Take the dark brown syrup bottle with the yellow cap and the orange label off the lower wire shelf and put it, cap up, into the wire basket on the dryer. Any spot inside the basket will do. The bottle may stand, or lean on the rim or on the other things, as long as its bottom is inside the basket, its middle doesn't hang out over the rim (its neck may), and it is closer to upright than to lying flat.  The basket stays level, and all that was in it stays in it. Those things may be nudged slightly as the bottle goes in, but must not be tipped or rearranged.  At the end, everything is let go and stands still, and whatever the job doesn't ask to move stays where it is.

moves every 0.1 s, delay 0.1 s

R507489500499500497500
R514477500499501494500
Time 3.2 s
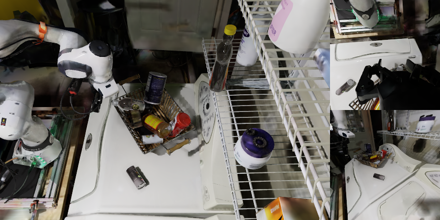C553 R430720425478597512510490599084e331619398

R526460499498501489500
R535446498497501486500
R542437496496502484500
R545434495495503484500
R547434495495503485500
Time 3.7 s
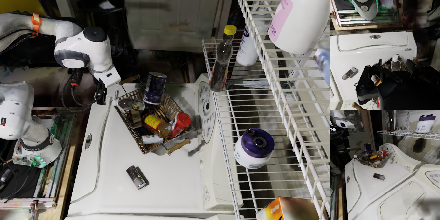C553 R442704425494599511509490599084e329620398

R549435495495503485500
R551437495495503486500
R554439495495503487500
R559442496495503486500
R562443497495503485500
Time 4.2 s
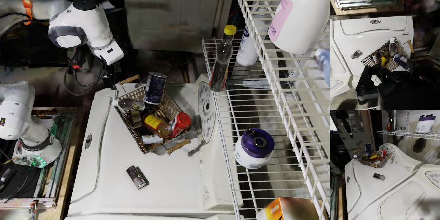C553 R456683424512599507509492599084e330620399

R565445497494503483500
R565445497494503482500
R565445497494504481500
R565445497495504481500
R566446497495503481500
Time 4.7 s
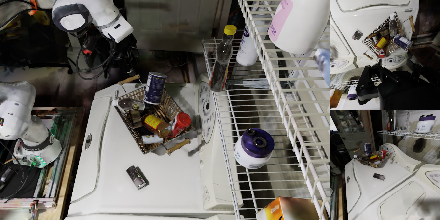C553 R479661423538593500510496599084e338617402

R567446497495503481500
R568447497495503482500
R569448498496503482500
R570448498496503482500
R571448498496503482500
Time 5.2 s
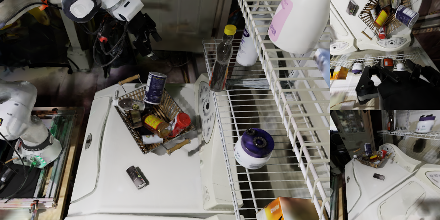C553 R501643422559581494511499599084e348616403

R570450498496503483500
R568452498497503484500
R560458498498502487500
R554463498498502488500
R538474499499501492500
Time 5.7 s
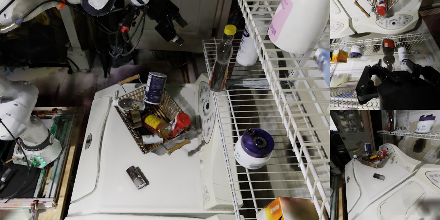C553 R521628422573568489514501599084e361615404

R525483500500501495500
R514489500
R509491500
R507492499
R506493499
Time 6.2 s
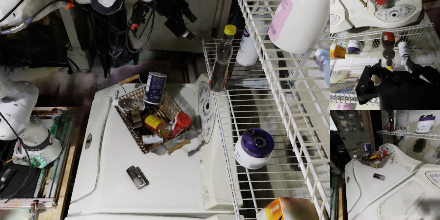C553 R526625422575565489514500599084e366615404

R506495499
R504497499
R503499500
hold
hold
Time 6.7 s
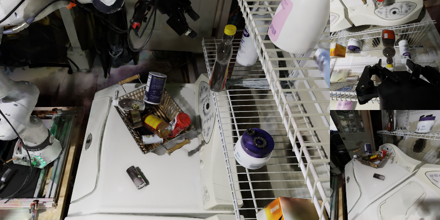C553 R528623422576564489514500599084e368615404

hold
hold
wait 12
R512500497500500500484
R525499495500500500484
R540500492500500501486
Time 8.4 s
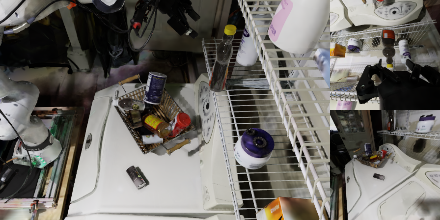C553 R528623422576564489514500599077e369616404

R551503491
R555505491
R544504494
R538506496
R531507497
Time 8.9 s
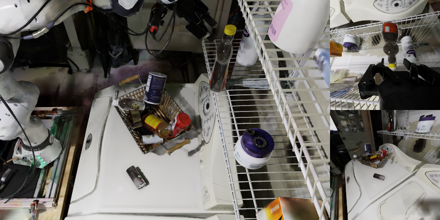C553 R541625418576564488515500599068e381618402

R526507498
R523508499
R520507500
R518506501
R516506502
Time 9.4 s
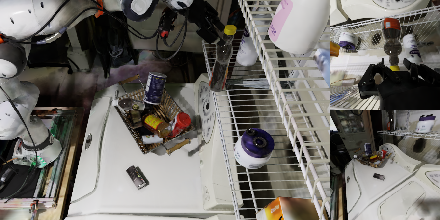C553 R549628417575565488515500599068e389620401

R515506502
R514506503
R514506503
R513504503
R511503504
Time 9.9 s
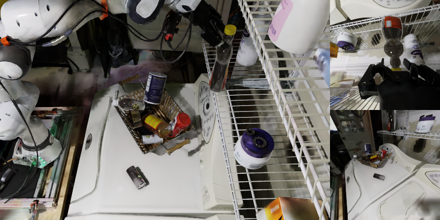C553 R551630416575565488515500599068e391622401

R509501504
R508500504
R507500504
R507500504
R506501503
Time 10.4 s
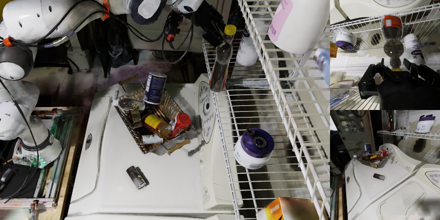C553 R552630416575565488515500599068e392622401

R505501502
R503500500
hold
hold
R499499499
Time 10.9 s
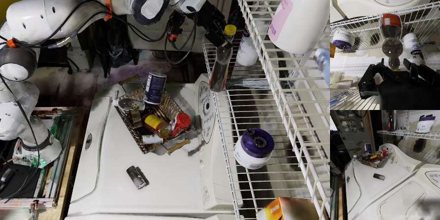C553 R554631417575565489515500599068e394623401

hold
hold
hold
hold
hold
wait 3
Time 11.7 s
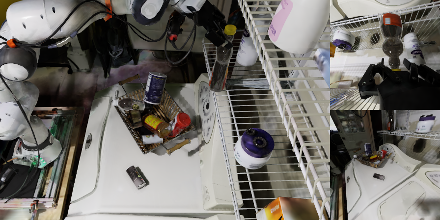C553 R554631417575565489514500599068e394623401

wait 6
R498500500500500500460
R498500500500500500460
R498500500500500500460
R498500500500500500460
R498500500500500500460
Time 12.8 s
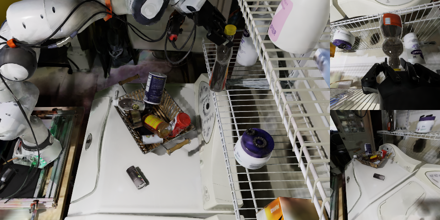C553 R554631417575565489514500599043e394623401

R499501500500500500463
R499501500500500500469
R499501500500500500469
R499501500500500500469
hold
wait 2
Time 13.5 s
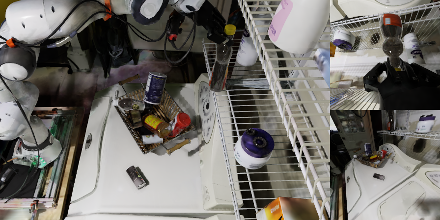C553 R554630417575565489514500599032e394623401

hold
R500498499
R501494499
R501488499
R501482499
R501478499
R501473500
R502474501
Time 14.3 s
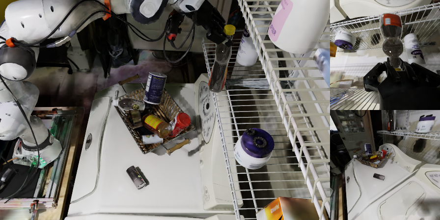C553 R553630417575565488515501599032e393623401

R504477502
R505481503
R505483503
R505484503
R506484502
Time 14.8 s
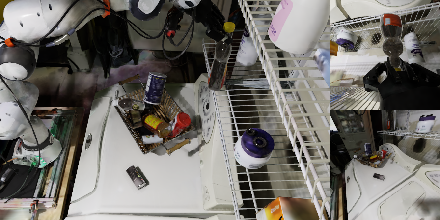C553 R552628416574566488515502599032e394623401

R506484502
R506484502
R505486501
R503488500
R501492500
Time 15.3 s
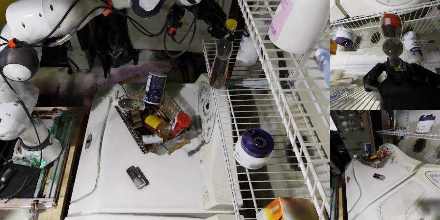C553 R553625417575565489514501599032e395624401

R500496500
hold
hold
R499502501
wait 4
R492501502500497500490
R485501504500494500490
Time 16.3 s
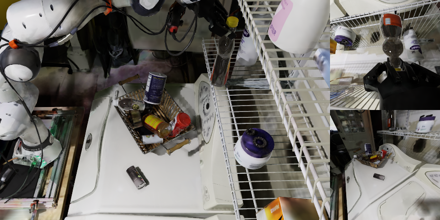C553 R554624417575565489514500599032e395624401

R473501506500489500490
R462499506499486499490
R451498506499483498490
R443499506498481498490
R448502504498485498490
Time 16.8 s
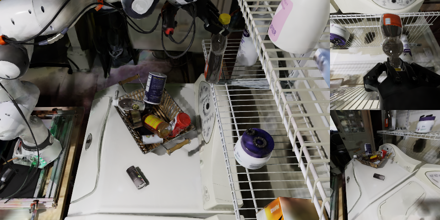C553 R547623422575566504497498600032e388620401

R447505503498484498490
R446508503498483498490
R457509498498487498490
R456511496498486497490
R454513498499483497490
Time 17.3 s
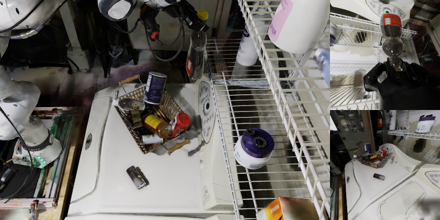C553 R530624427572566522471500596032e371616402

R452517501500480498490
R450520501500478498490
R450526501500478499490
R452530501500477499490
R457536500500485500490
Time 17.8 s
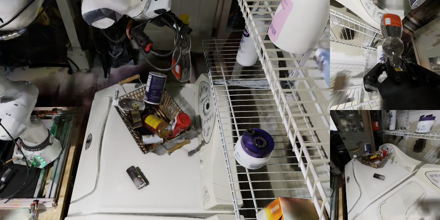C553 R518629431564565541446500584032e360615402

R461541499500492500490
R464544499
R469547499
R475549496501503498490
R479550494501504498490
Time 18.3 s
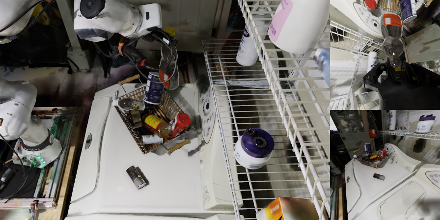C553 R507644434557566548435500576032e352615401

R484551491501504498490
R487551490501504498490
R490550490501503498490
R492550489501503498490
R493549490501503498490
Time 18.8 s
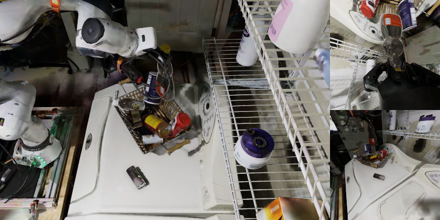C553 R504663434558566548436500576032e349615400

R495547490501504499490
R497536490501504499490
R499531490500504499490
R500526490500503498490
R500524490500503498490
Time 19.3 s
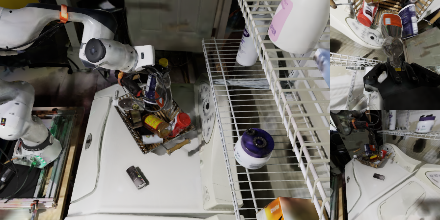C553 R502678434558566548436500577032e351615399

R499522490501503499490
R499519490500504499490
R499515490500504499490
R500513491500504499490
R499512491500503499490
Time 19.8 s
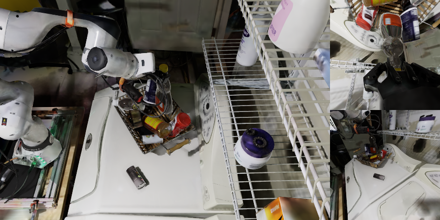C553 R502684434558565549436500577032e353615399

R499512490500503499490
R499513490500503499490
R499511489500504499490
R499508490500504499490
R499505490500504499490
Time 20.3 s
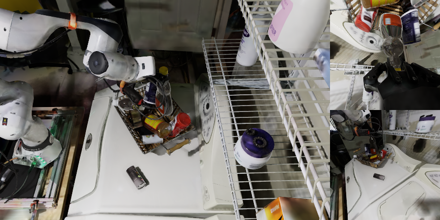C553 R502688434558565549436500576032e355615398

R499503490500503499490
R499503490500503499490
R499503490500503499490
R498502491500503500490
R498501495
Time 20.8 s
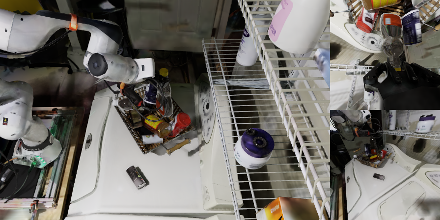C553 R503689433559565548437500578032e355615398

R498500498
R498498500
R498498501
R498498500
R498498500
R498498500
R498499500
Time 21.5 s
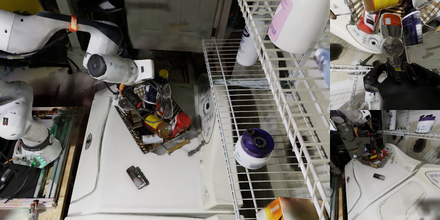C553 R502689432560565547438501578032e355615398

hold
hold
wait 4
R500503500
R501506500
R501507499499499500490
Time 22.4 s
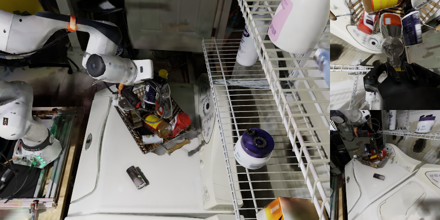C553 R502689432560565547438500579032e354615398

R501509499
R502511499500498499490
R503511498
R504511498
R505512498
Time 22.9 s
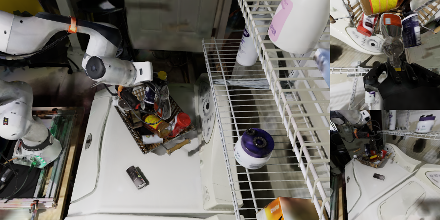C553 R501692431559565548438499578032e354615397

R506511499
R506512500
R506513500
R506513499
R506514499
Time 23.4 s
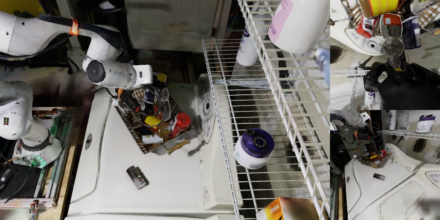C553 R500694431559565548437499578032e355615397

R505514499
R505513500
R505514500
R504514500
R504513499
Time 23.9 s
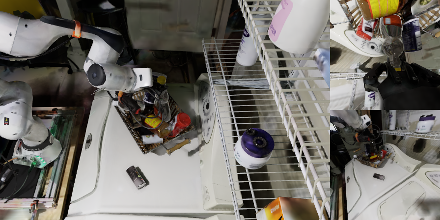C553 R500697431559565548437499578032e357615397

R504513499
R503513499
R503513499
R503515499
R502516499
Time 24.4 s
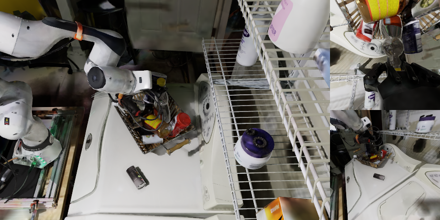C553 R500700431559565549437499578032e358615397

R502516499
R502516499
R503517499
R503516499
R503517499
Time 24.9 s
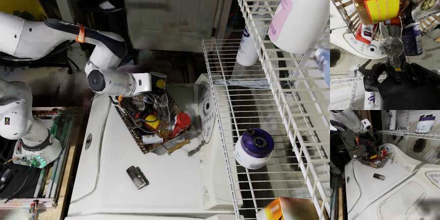C553 R499703431559564549437499578032e359615398

R503517498
R504516498
R504516498
R504516498
R504517497
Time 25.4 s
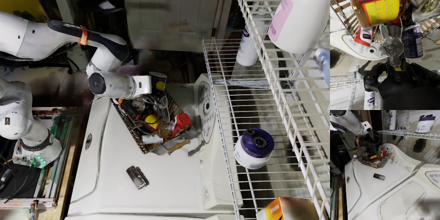C553 R499705431559564549437499578032e360615398

R504517497
R504517497
R503517497
R503517497497500501490
R503517497497499501490
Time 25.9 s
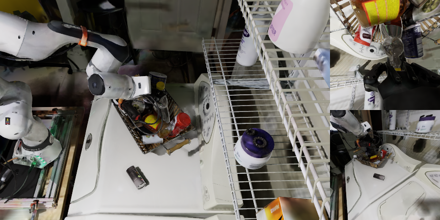C553 R499705431560563549437499578032e360615398

R500500500500500500490
hold
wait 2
R500500500500500500536
R500500500500500500536
R500500500500500500536
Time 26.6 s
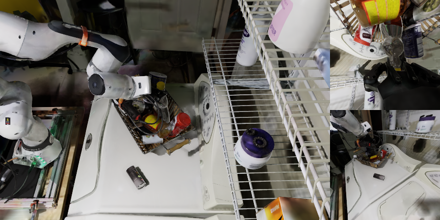C553 R499705431560563549437499578040e361615398

R500500500500500500528
R500500500500500500519
R500500500500500500510
hold
hold
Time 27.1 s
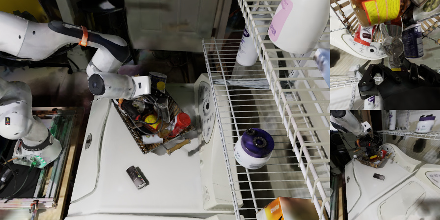C553 R500705431560563549437499578068e360615398

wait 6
R495494497
R491487493
R485473488
R478461484
R474447484
R470438486
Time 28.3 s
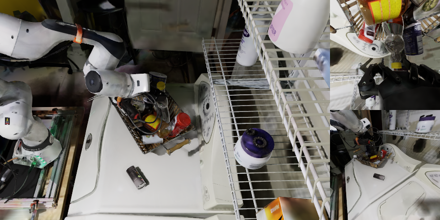C553 R499699428561563548438501578068e355615397

R471441490
R473448493
R478470497
R484488499500499503500
R489501500499499504500
